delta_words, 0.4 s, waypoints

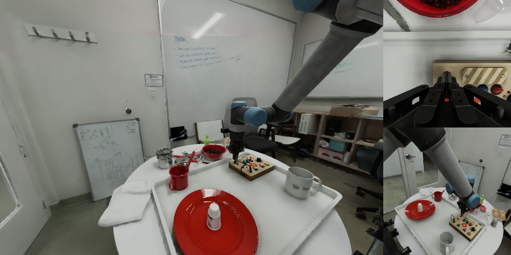R 236 342 634, 0 100 -1, 88 0 47, 1. Camera 416, -1 25 97, 100 3 0

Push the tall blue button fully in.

R down 2 tipaway 0 close 1
